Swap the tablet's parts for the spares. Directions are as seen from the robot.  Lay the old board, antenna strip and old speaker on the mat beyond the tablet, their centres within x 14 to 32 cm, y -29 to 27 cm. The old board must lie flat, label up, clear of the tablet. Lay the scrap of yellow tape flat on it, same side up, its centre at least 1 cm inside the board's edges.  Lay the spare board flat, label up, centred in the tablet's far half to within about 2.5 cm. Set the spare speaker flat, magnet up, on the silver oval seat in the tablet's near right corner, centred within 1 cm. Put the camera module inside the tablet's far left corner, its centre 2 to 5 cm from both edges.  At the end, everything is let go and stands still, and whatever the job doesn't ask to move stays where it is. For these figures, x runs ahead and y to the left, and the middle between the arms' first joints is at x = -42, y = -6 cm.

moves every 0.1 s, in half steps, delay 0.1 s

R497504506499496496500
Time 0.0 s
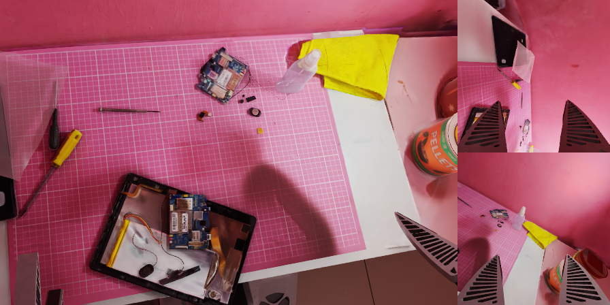C573 R599631270488562577582462543120e670599166 L469640245487535593496406535119e509603085

R494508511497494491500
R486520524495486479500e520432564
R480526535493478468500e515412594
R465540541488468460500
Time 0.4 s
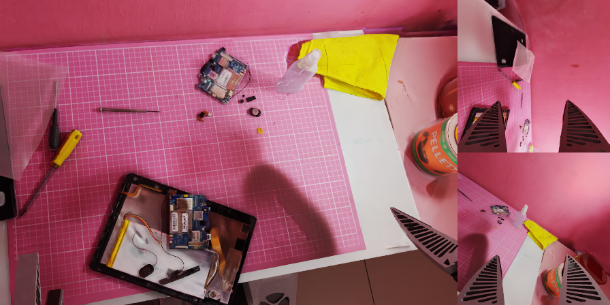C573 R598633274489565575575456549120e671592174 L469640245487535593496406535119e509603085

R460544548488462451500
R462542548493452456460
R477498551503470468460e474500617
R491476541504492476460e472504617
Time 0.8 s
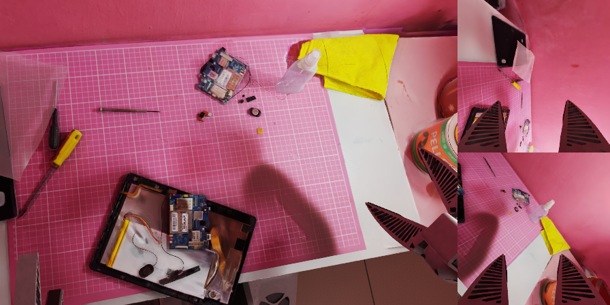C573 R591645278488574566549446569088e670583193 L469640245487535593496406535119e509603085

R477480551505484468460e453498659
R479472555503482468460e453470659
R459480566500466453480e432410689
R441488575496450439500e407354718
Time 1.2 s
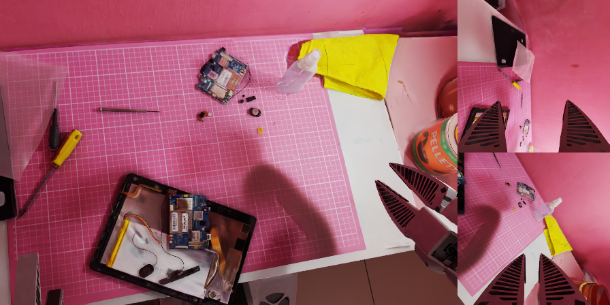C573 R591649280490576564542445572025e668586202 L469640245487535593496406535119e509603085

R427490585497432422500e380292736
R420496588495416406500e349256749
R424502593496400390500e327222749
R443504600501386372500e304174739
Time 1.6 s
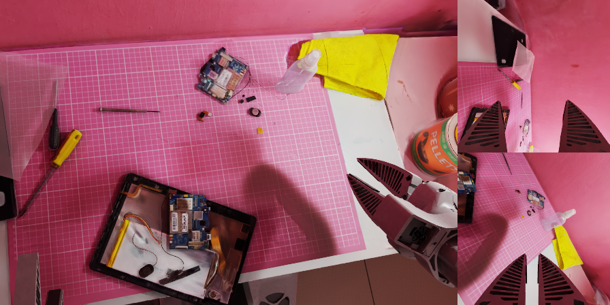C573 R578654283482579558535450579022e662588214 L469640245487535593496406535119e509603085

R476508608507374357500e286124712
R509512617515366346500e267090680
R540516628522362342500e257076642
R575520646529358339500e250084602
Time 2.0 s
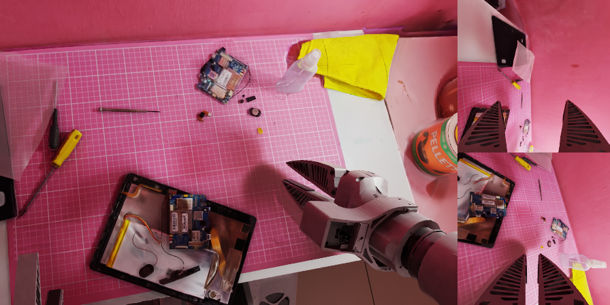C573 R551658280471584546504453588022e648578233 L469640245487535593496406535119e509603085

R614522671539354338500e257112559
R646518695547354341500e272162519
R653510704549358354500e299234489
R623494685541372377500e334320474
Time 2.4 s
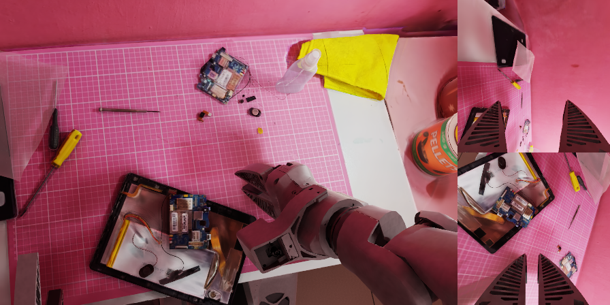C573 R539666284479590538443457570022e625545247 L469640245487535593496406535119e509603085

R577496636526386403500e374392477
R522500589511404431500e403446486
R471510542499424459500
R448520518492436476500
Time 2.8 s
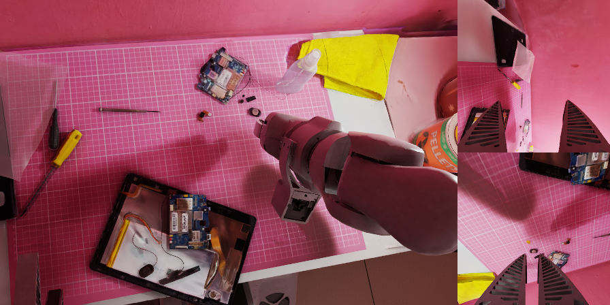C573 R547666306497590544401493508022e604527245 L469640245487535593496406535119e509603085

R452526510489440482500
R452526510488440484500
R453526513490438488500
R453528513487438490500e474552520
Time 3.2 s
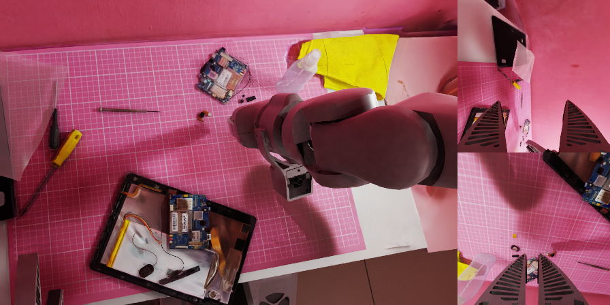C573 R536670309490593536407504465022e596531246 L469640245487535593496406535119e509603085

R456528511487440492500e472564522
R454528511487440494500
R460526510488448496500
R466524509488458496500
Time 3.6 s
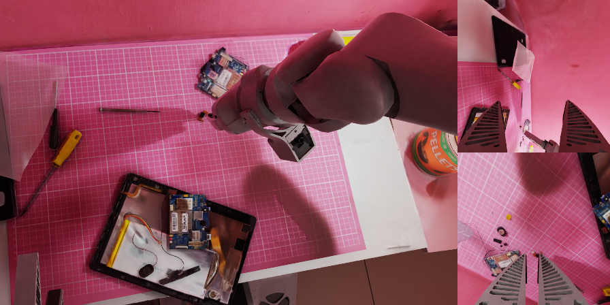C573 R526674313482596523431504428022e591541250 L469640245487535593496406535119e509603085

R481518505492472497500
R488514502494482499500
R496508499498490500500e501522504
R502506500e506512503
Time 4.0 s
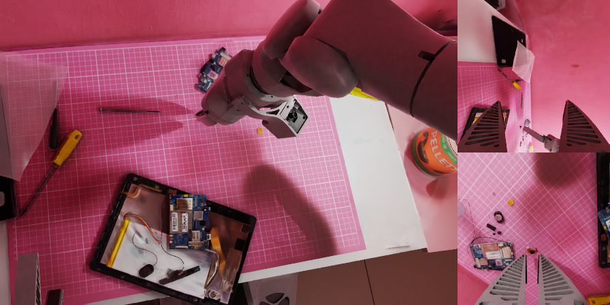C573 R521677314479597515446501416022e586549251 L469640245487535593496406535119e509603085

R504504499
R508504499
R506504499
R506502501
R506502501
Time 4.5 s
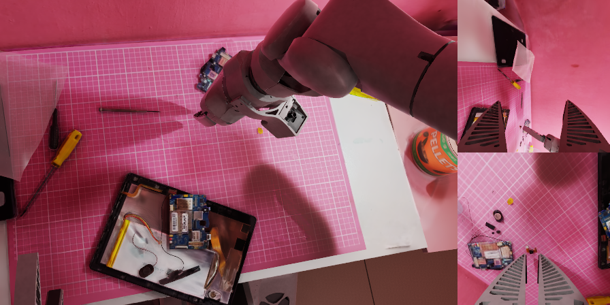C573 R520677314479597514446501416022e586550251 L469640245487535593496406535119e509603085

R504502501
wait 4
R500502502
R498504502
R495508503500496500500
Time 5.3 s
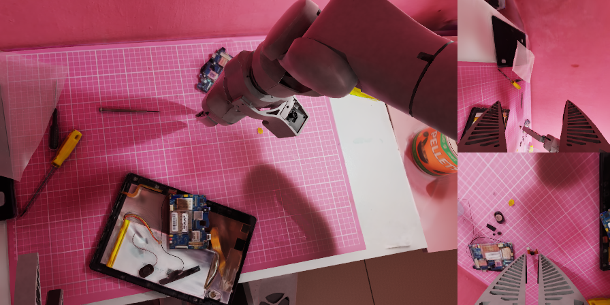C573 R521678314479597514446501416022e586551251 L469640245487535593496406535119e509603085

R491514503498492500500
R489516502498494502500
R490518498
R494518499
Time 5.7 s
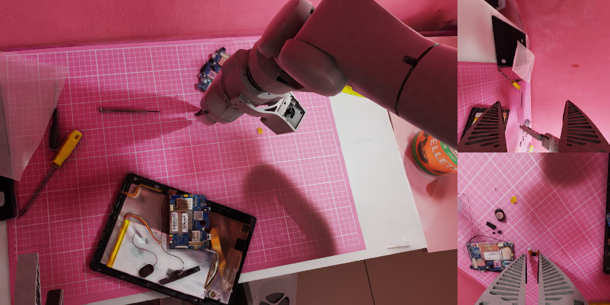C573 R521680315479597513449501414022e585554251 L469640245487535593496406535119e509603085

R494516501
R492510501
R492506499
R492504499e508514503
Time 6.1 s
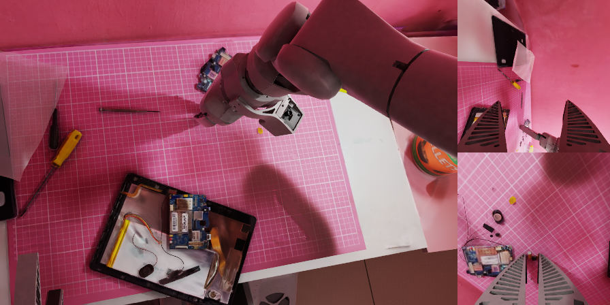C573 R521683315479597513449501414022e585557252 L469640245487535593496406535119e509603085

R492504497e508512503
R499504496500500500495
R500504498500498500495
R501504496498498500495
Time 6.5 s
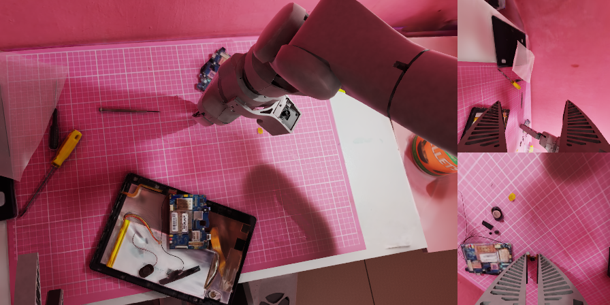C573 R520683315479597514450501414019e585558252 L469640245487535593496406535119e509603085

R501502496498500500495
R501502496500500500495
R501504496500500500495
R501502496500500500508
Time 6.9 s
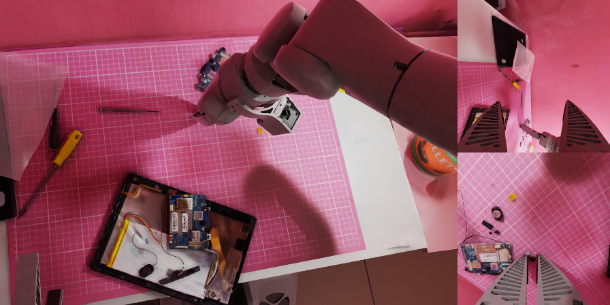C573 R520683315479597513450501413017e585558252 L469640245487535593496406535119e509603085

R501498496
R501492496
R501482494
R503474496
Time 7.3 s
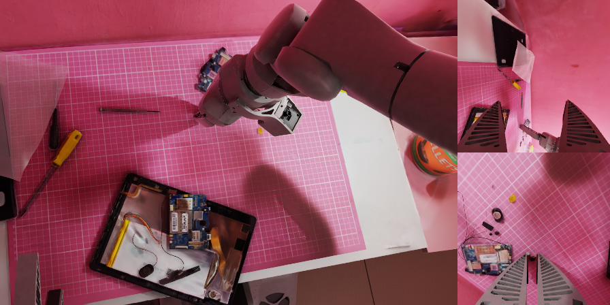C573 R521682315479597513450501413017e586557252 L469640245487535593496406535119e509603085

R500472498
R499476496
R495484495
R492490499
